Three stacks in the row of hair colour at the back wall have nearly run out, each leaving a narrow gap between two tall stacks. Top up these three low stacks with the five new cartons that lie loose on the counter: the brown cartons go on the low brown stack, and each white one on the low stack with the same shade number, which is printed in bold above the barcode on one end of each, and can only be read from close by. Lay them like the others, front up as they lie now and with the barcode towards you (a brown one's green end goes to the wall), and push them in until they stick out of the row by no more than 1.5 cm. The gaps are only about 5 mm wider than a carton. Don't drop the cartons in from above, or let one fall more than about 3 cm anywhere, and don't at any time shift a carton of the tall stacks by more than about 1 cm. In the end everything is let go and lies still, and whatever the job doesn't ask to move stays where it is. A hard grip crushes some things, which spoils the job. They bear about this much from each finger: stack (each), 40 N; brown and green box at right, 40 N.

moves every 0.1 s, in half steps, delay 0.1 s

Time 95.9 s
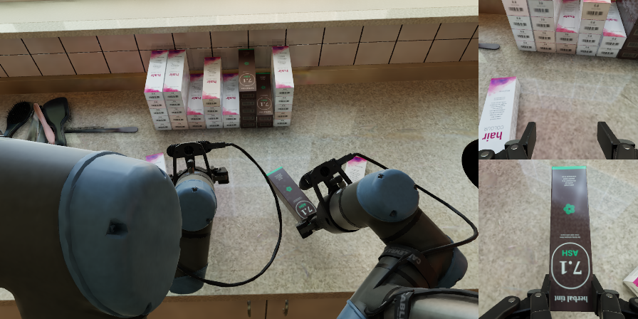C554 R531693352482591538590500544042 L465693375488570570599500517069

R446480609500566500490 L425524390500488500500
R452484602500564500490 L432532398500492500500
R457490589500546500490 L449534424500494500500
R460492581500528500490 L461526441
R461498580500510498490 L483514472
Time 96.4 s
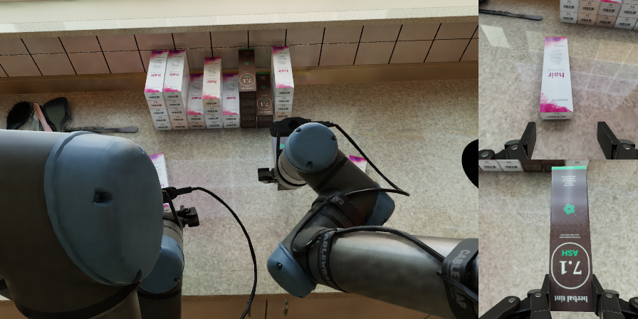C554 R521689374498591542600500505042 L452698356484570569597500523069

R460502581 L493506486
R467506571
R474506556
R486502528
R494502511
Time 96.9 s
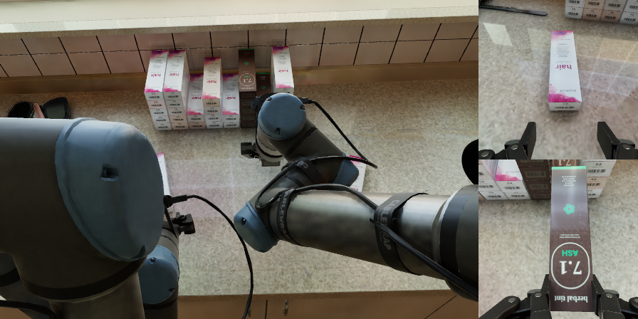C554 R513689390500590543600499501042 L450700353483570569597500523069

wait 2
R500500502
R499500504
R500500510
R499500512
R501500516
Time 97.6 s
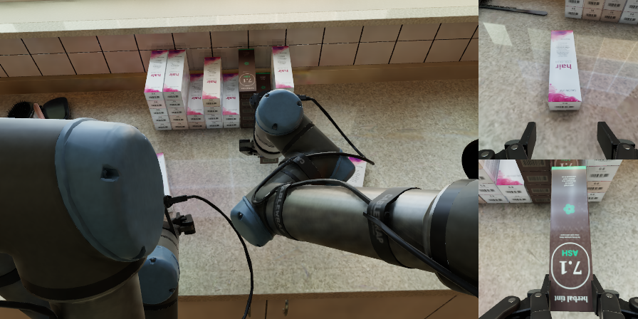C554 R513689392500591543600499501042 L450700353483570569597500523069

R499500516
R500502529
R500502539
R501504564
R499506580
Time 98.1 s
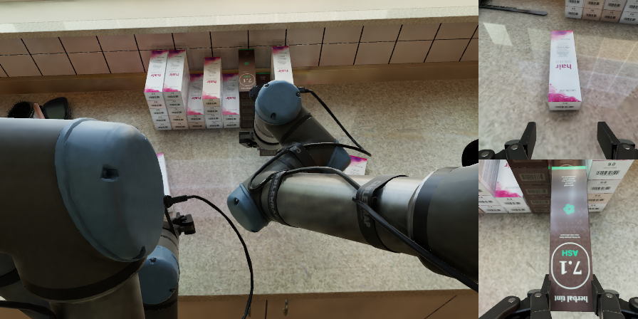C554 R512689399500591543600499501042 L450700353483570569597500523069

R498510594
R500512598
R500512588
R500510576
R500508547
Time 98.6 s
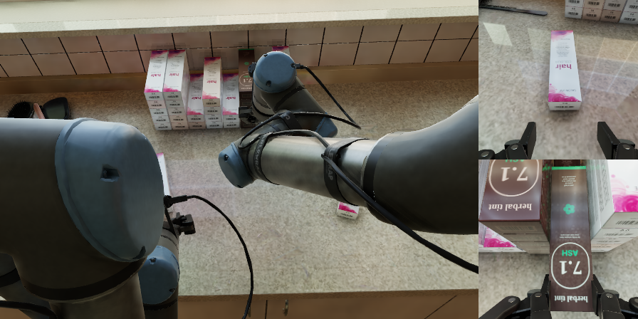C554 R512691418500590543600499501042 L450700353483570569597500523069

R499506533
R499504512
R501502506
hold
hold
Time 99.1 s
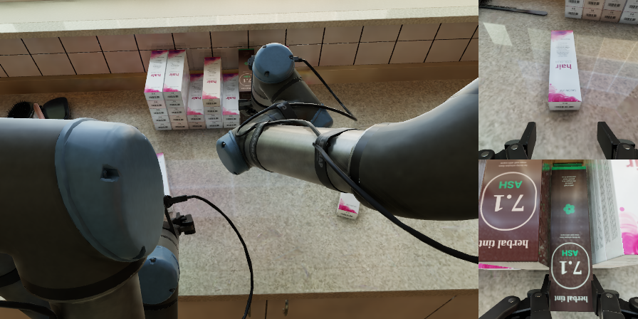C554 R512692424500591543600499501042 L450700353483570569597500523069

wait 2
R500500498500500500515
R498500498500500500515
R498502479514500501515
R498502461530500502509
R499502447541500500500
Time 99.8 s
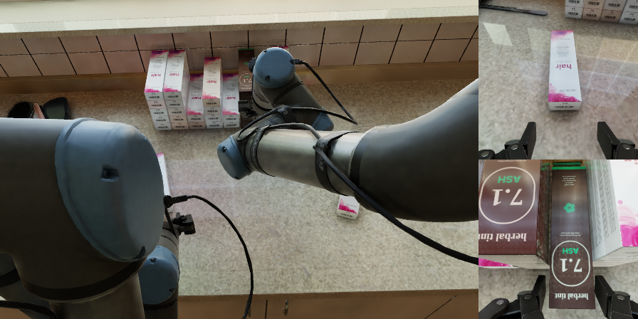C554 R512693421500587550600500501056 L450700353483570569597500523069

R501500447541500500500
R499498467525500499500
R499498485510500500500
R498496502
R498496502
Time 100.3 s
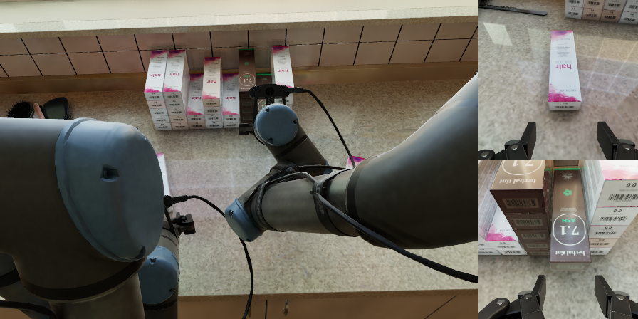C554 R512694414500577564600499501056 L450700353483570569597500523069

hold
hold
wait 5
R502500502500500500462 L497506516
R501502504500500500462 L491510531
R501502516500500500463 L487518550
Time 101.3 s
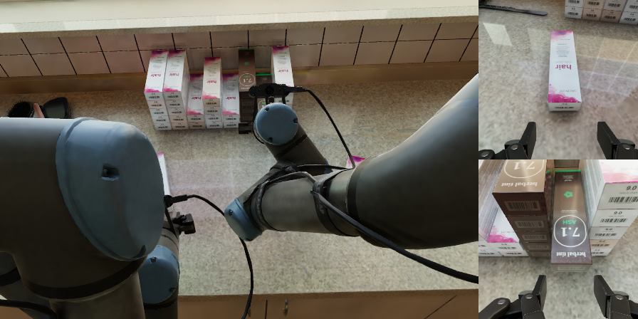C554 R512693414500577564600500501039 L450700355484570569597500523069

R502504527500500500479 L484520558
R503504542500500500494 L487522552
R504504548 L489518543
R503504542 L491518531
R504504529 L491516531
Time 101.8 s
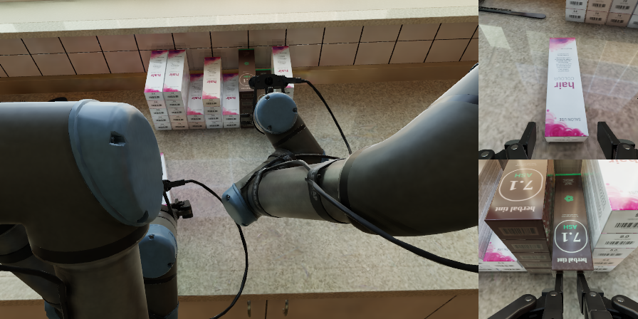C554 R512692423499576564600500501018 L447704366484570569597500523069

R503506513 L494512517
R503506507 L496504509
R502506500
R502504500
R502504500
R502504500
R502504500
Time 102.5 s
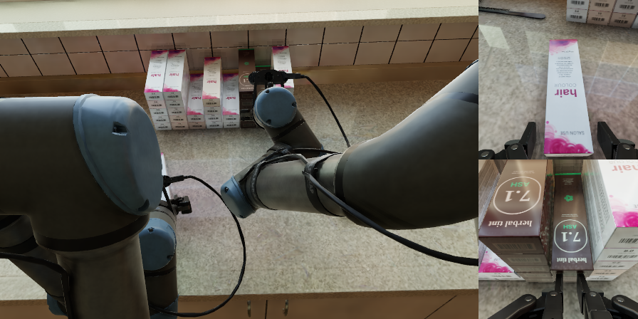C554 R512693425499577564600500501018 L447706368483570569597500523069

hold
hold
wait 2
R501496478500500500540 L500500500500498500460
R501494455500500500540 L500502500500498500460
R508488414500500500540 L502502500500500500460
